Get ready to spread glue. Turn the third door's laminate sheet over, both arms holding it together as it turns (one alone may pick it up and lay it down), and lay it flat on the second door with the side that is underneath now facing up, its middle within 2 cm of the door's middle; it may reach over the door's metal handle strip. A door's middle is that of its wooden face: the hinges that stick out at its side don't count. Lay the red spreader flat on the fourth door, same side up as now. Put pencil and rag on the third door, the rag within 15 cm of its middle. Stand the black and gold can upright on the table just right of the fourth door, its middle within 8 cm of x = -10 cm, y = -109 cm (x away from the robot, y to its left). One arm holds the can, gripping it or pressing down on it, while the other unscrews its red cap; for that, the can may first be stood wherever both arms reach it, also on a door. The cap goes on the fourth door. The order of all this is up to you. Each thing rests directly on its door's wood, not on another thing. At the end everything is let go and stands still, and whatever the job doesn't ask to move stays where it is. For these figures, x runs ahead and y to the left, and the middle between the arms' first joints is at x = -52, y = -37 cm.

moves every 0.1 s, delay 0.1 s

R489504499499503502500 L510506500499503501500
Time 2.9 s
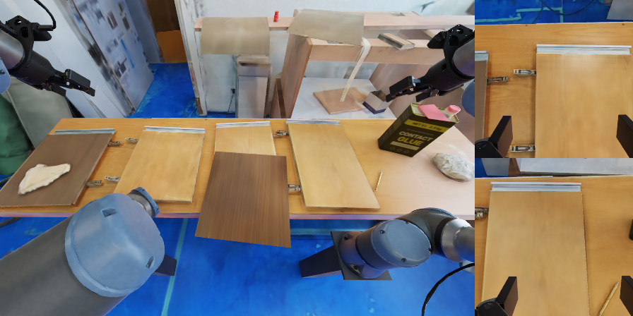C554 R629592368504589546600498495087 L377588376505588548600498495087

R479509499497505503500 L520511500497506502500
R459518497495510506500 L540523500494512503495
R448523496493513507500 L551528499492515504495
R434528493492516509493 L564536496491518506492
R431529491491518509493 L566537494492519507500
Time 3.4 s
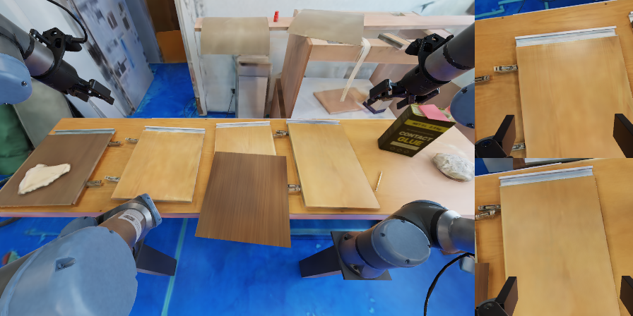C554 R612600367502592539598507480087 L394598375508592539597502477082

R429531486492519508489 L569538489493520508493
R430531482492519507500 L568537486493521508500
R432530475493519505493 L568535479494520510492
R434530471494520503500 L567535475495520510495
R436529464495521502494 L565534469498520511492
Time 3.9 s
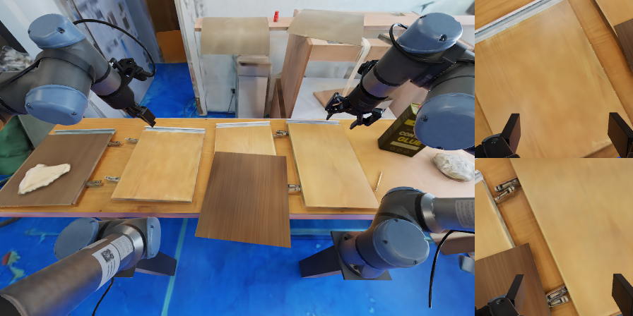C554 R580613359501596528586513451074 L425614366505596528584511448071

R439529461497521501500 L562533465498521511500
R443528454498522500493 L559531459500521511493
R446528451500522499500 L558530456501521511500
R452527446503523500492 L554529451503521510493
R455527443505523500495 L551528448504521511500
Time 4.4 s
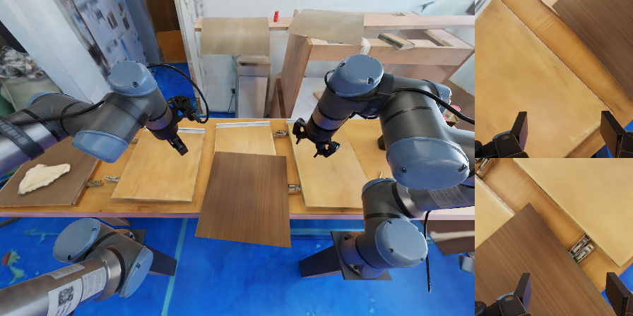C554 R554625339509597524564513424066 L451628348497596528560524424064

R461526438507523501492 L546527442506522510492
R465526436509523501500 L543526439507522509500
R473525432512523503492 L537524435508523508492
R476524431514523504495 L533523434509522507500
R484522428516523508491 L527521430511523506493
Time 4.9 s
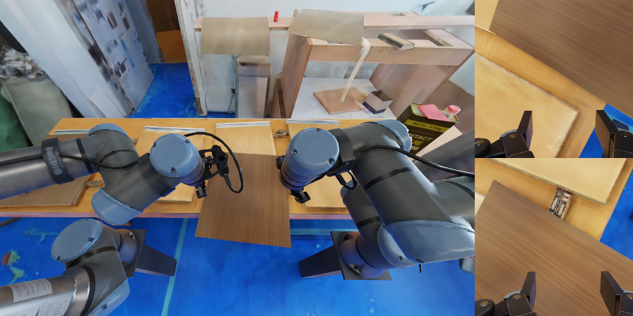C554 R538637310517593534532527409054 L469639320497591541526540412053

R488521428518522511495 L523520428511523505500
R495525429522520515491 L519524429515522504493
R497530432525518517495 L516529432517521503500
R496547449531512513494 L516546445525515501495
R493560464534507508500 L516557458529510500500
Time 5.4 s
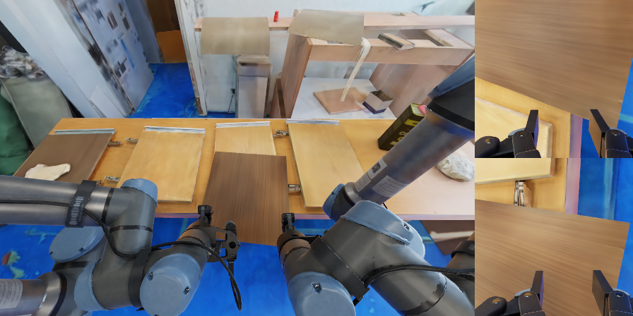C554 R534647282513582556499557418045 L477650292507581559498559419046

R490568482535502501500 L516567474532504498500
R489566487532500499500 L515564482531502497500
R490556494527500497500 L513556490527500497500
R491548495522499498500 L512548493523500498500
R494532497515499499500 L509533496516500498500
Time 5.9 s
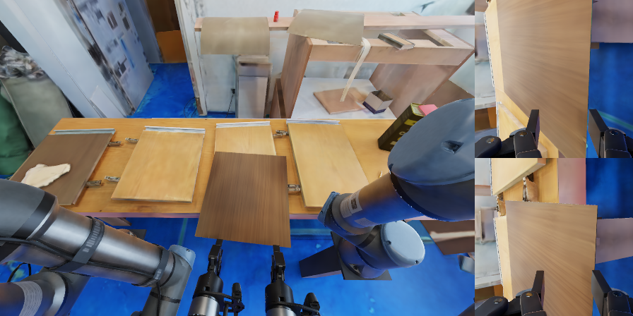C554 R530675274515546588497589454044 L483676281514546588497589454044

R496524497511499499500 L506525496512500499500
R498511498506500499500 L503511498506500499500
R499505499503500499500 L502505498
hold
hold
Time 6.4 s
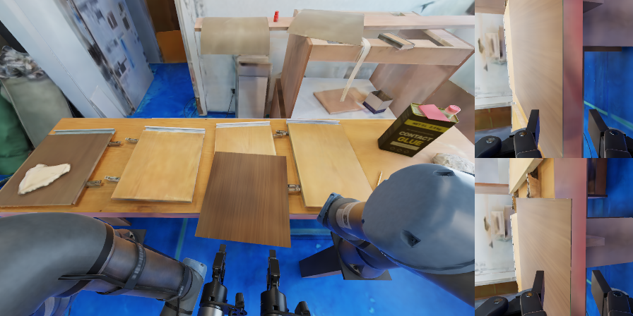C554 R528683274515533593499594466044 L485684280515534593499594466044

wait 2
R501504509 L501503509
R502507518 L502506518
R504510528 L503510528
R504510530 L503511530
R504509526 L502510526
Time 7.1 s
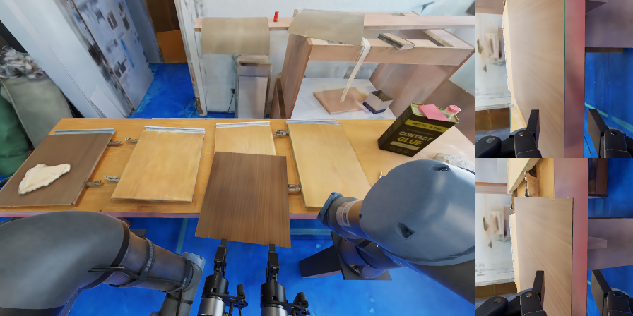C554 R529685281514533593499594466044 L487687287515534593499594466044

R503507520 L501507521
R502503510500500500460 L501503510500500500460
R501501505500500500460 L500501505500500500460
R500500500500500500460 L499500500500500500460
R500500500500500500471 L499500500500500500473
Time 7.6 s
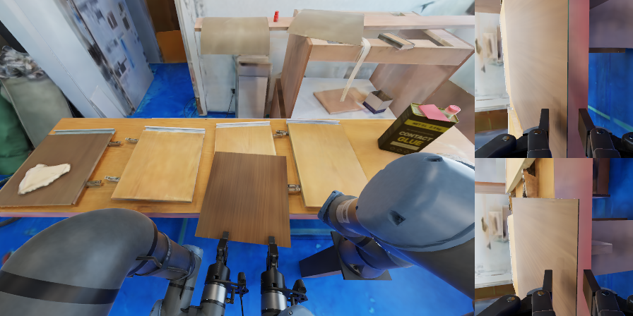C554 R530687286514533593499594466015 L487689293515534593499594466011

R500500500500500500485 L499501500500500500489
R500500501500500500489 L499502500499500501490
R500500501500500500489 L499502500499500501490
R500500500500500500489 L499502500499500501490
L499502500
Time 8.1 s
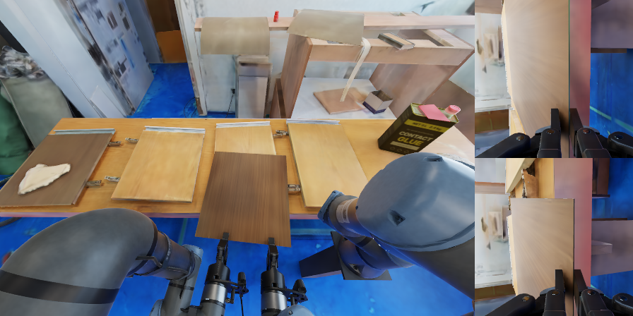C554 R530687286514534593499594466011 L487688293515533593499594467010

L499502500
L499502500
L499502500
L499502500
L499502500
L499502500
L499502500
L499502500
L499502500
L499502500
L499502500
L499502500
L499502500
R500489502 L499491501
R500477503 L499479502
R500457505 L499458505
R500447507499500501490 L499447506
R500436509 L499435508499499501491
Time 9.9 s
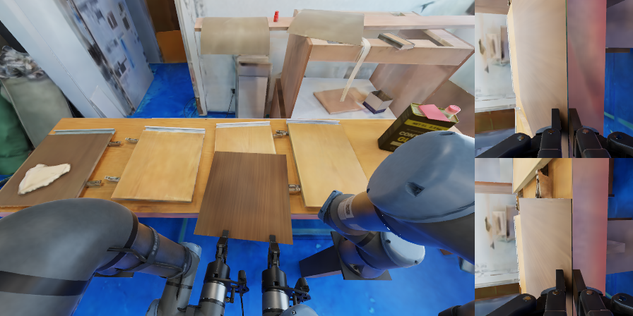C554 R530675288514533593499594466008 L487676294515534593499594466008

R500434510498500502492 L499431509498499502492
R500430513497501502493 L499426512496500503493
R500428515494500503494 L499425515494500503495
R499428522490500503495 L498425521490500503500
R498429527487499503500 L498426525487499502500
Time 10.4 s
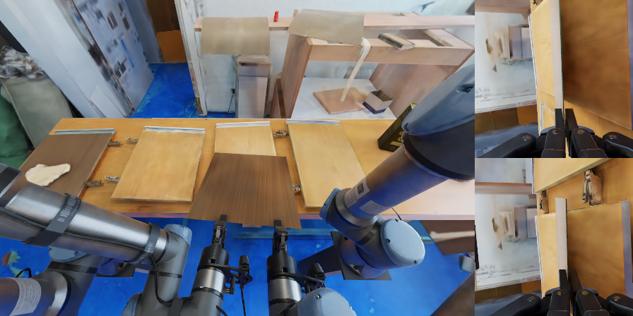C554 R530643293513540591495592460003 L487644300512541590494591460003

R497431533483499502500 L497428531483499502500
R497432535481498502497 L496430532481498501497
R495433538478498502497 L495431535479498501497
R495433538478498503497 L495432534478498501497
R495434539475498502497 L495432535475498502497
